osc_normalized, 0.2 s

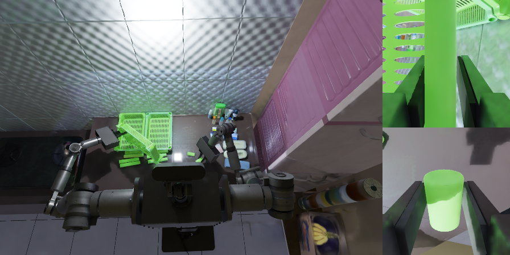R 321 -113 99, -23 34 -91, -84 -54 1, 24. L 496 380 186, 51 -76 -40, 79 60 -14, 15. Camera -132 -33 1419, 46 -2 -89, -4 -100 0

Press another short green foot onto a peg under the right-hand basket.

[0.000, 0.000, 0.000, 0.000, 0.000, 0.000, 0.48, 0.006, 0.005, 0.004, -0.007, 0.000, -0.003, 1.00]
